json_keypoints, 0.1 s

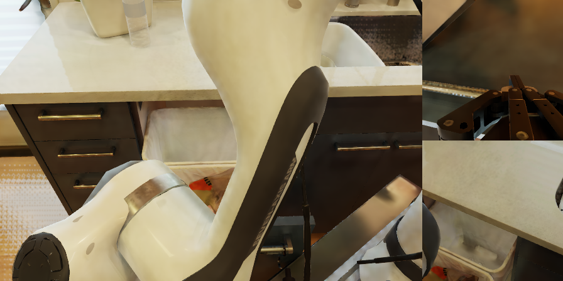R 244 324 -84, 19 -46 -87, 62 74 -26, 1. Camera 5 423 479, 59 -41 -70, -57 -82 0
{"arm": {"points": [221.4, 379.6, 19.8, 237.3, 316.8, -81.7, 250.2, 332.0, -87.0]}}

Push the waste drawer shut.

{"arm": {"points": [255.1, 361.4, 16.9, 273.4, 301.2, -85.8, 285.8, 316.5, -90.6]}}
